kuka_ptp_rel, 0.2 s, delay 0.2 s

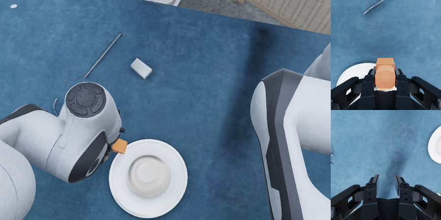R joints -8 -3 12 -120 1 117 118, 532 -205 307, 0 0 -100, -36 93 0, 30. L joints 10 0 -20 -154 -1 154 -147, 403 174 96, -1 0 -100, 100 3 -1, 28. Camera 233 -22 1090, 28 9 -96, 30 -95 0

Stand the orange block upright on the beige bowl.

R: GRIP(30.2)
L: PTP_REL {A1 -1.81, A2 -1.15, A3 -1.73, A4 -0.09, A5 -1.28, A6 -1.00, A7 -2.45}
L: GRIP(0.2)
